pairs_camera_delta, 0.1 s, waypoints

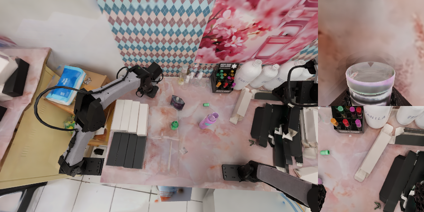R 453 -49 450, 3 -12 99, 100 -1 -3, 94. L -51 -72 783, 10 23 97, 91 38 -18, 34. Camera 712, -2 -37 -93

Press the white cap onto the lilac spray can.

L: position x=+2 y=-3 z=-3 grip=-34
